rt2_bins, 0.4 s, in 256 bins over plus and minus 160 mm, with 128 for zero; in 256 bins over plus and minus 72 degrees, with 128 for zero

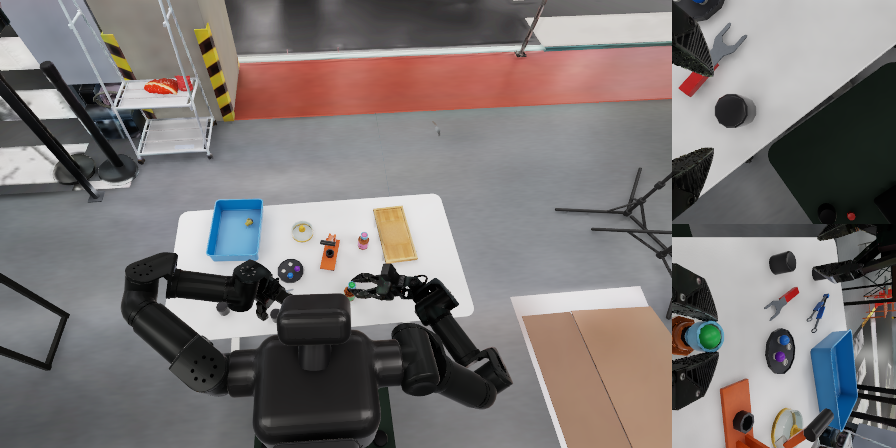R 369 -130 113, 31 82 -49, 94 -35 0, 29. L 300 161 105, 0 0 -100, -81 59 0, 67. Camera -188 -29 1405, 54 -4 -84, -6 -100 1

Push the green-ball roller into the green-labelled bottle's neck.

0 128 131 117 127 128 128 255 128 128 128 128 128 128 71
